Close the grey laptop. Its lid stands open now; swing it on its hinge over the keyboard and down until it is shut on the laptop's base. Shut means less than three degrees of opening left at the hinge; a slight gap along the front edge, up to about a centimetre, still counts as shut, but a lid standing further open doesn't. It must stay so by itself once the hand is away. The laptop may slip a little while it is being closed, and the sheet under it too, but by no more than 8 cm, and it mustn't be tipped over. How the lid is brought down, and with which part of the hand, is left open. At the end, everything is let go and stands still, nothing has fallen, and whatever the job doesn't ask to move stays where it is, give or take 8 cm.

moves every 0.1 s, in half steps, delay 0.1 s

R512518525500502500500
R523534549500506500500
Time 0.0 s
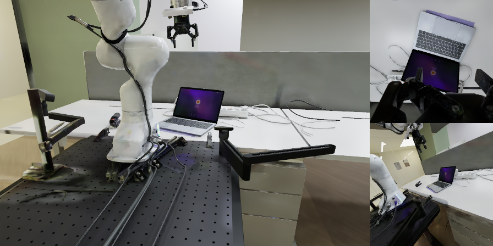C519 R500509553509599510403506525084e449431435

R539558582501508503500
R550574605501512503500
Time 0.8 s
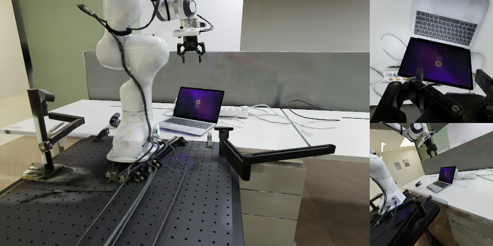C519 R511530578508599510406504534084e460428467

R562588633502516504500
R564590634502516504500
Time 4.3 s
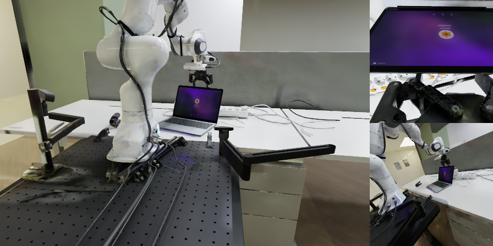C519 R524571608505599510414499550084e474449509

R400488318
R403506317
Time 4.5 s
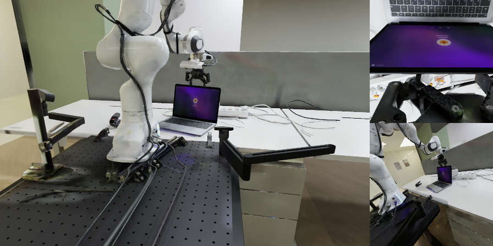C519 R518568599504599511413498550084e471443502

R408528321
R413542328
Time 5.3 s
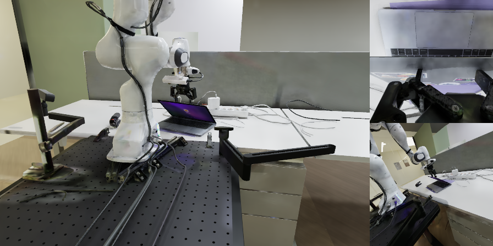C519 R497587559505599509413500550084e465435489

R466598443
R475596454
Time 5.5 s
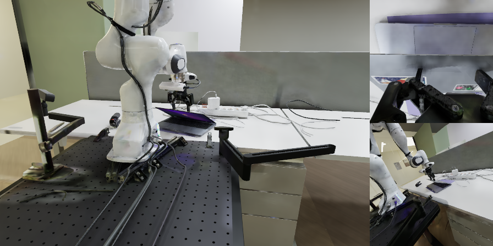C519 R494594555505599509414500551084e466437493

R486588467
R493580474
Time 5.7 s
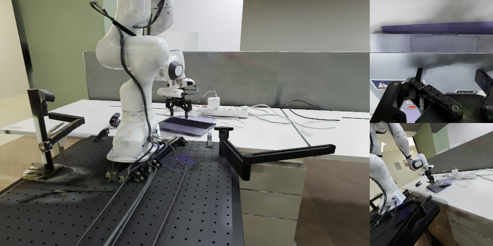C519 R493599553505599509414500551084e467439497

R496566481
R498556489
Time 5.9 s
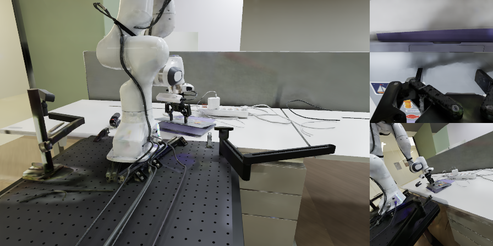C519 R492607551505599509414500551084e470444503

R501542496504496498500
R503530499504496498500
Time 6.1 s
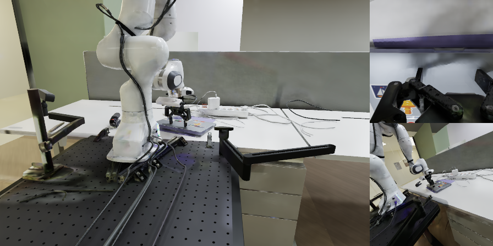C519 R491610550505600509414500551084e471446506

R504518501504496498500
R504508501504496498500
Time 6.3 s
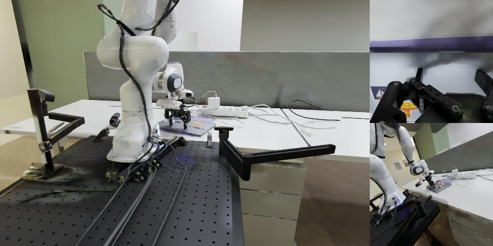C519 R491612550505599509414500551085e472448508

R500500500500500500500
R500500500
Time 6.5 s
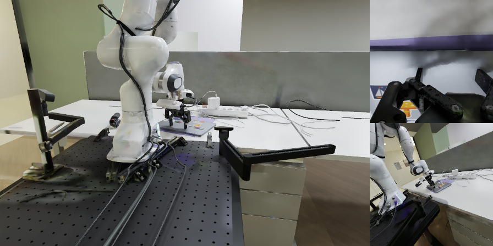C519 R492612551505599509414500551085e472448508

hold
hold
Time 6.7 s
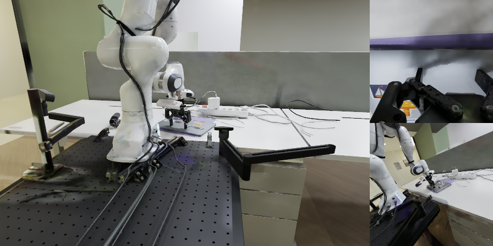C519 R492612551505599509414500551085e472448508

R499500494
R497500493
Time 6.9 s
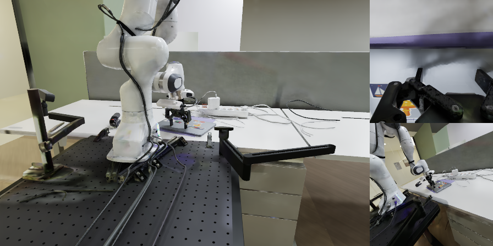C519 R492612551505599509414500551085e472448508

R497500493
R497464493
R497428493
R497386493
R499348494
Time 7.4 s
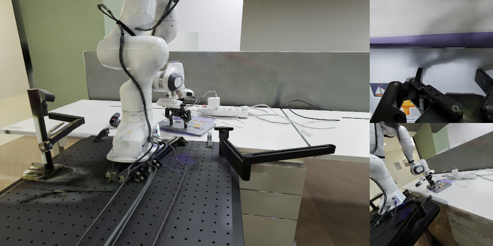C519 R492609552504600508414500552085e471445505

R495338489
R488342485
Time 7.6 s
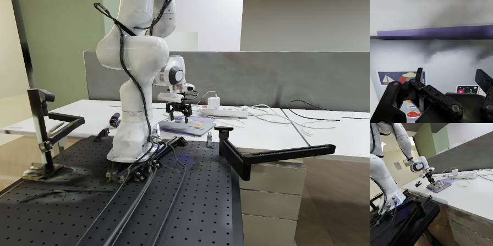C519 R493599553505600507415500552085e467439497

R485384480
R486428478
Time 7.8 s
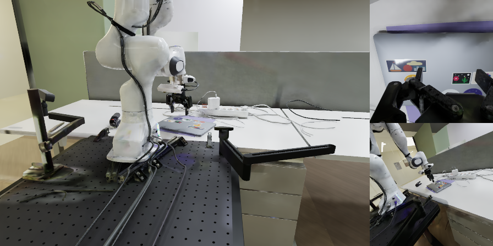C519 R493591553504600508415500552085e465435490

R488464478
R491484482
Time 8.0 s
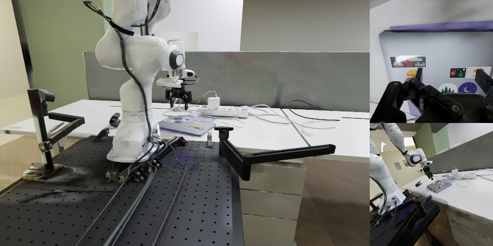C519 R493586553504600509415499552085e463432483

R493490486
R495490489
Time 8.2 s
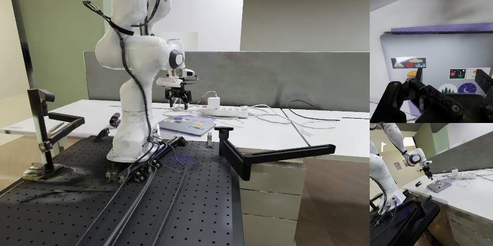C519 R492586551504600508415499552085e463432482

R496488492
R496488495
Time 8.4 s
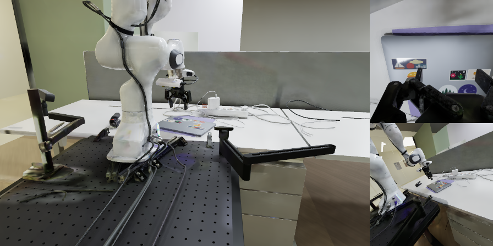C519 R492586551505600508414500552085e463432482

R497490498
R498494499
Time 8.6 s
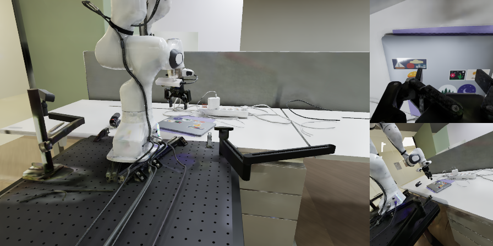C519 R491585551505600509414500551085e462431480

hold
hold
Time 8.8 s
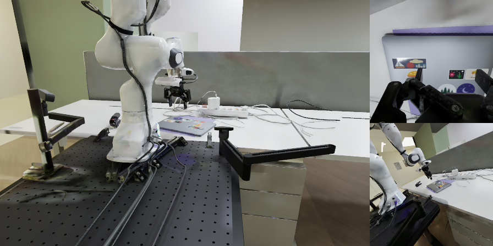C519 R491584550505599509414500551085e462431479

R502504501
R502504501
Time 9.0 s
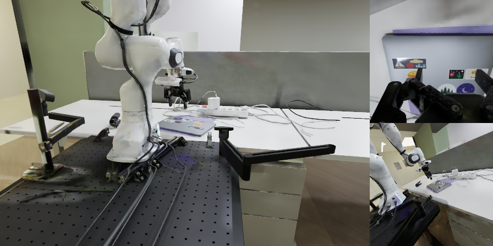C519 R491584550505599509414500551085e462431479

R502504501
R502504501
R502504501
R502504501
R503504502
R503504502
R503504502
R503504502
R502502504
R502502504
R502500504
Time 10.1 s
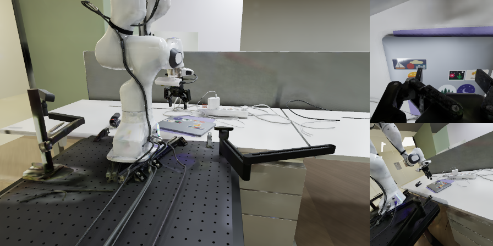C519 R491584550505600509414500551085e462431479

R502500504
R502500504
hold
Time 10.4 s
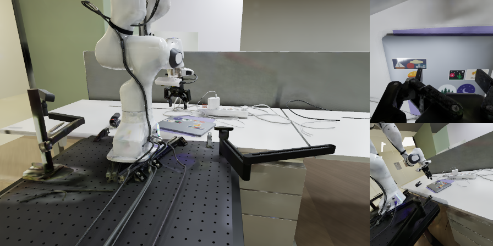C519 R491584550505600509414500551085e462431480

hold
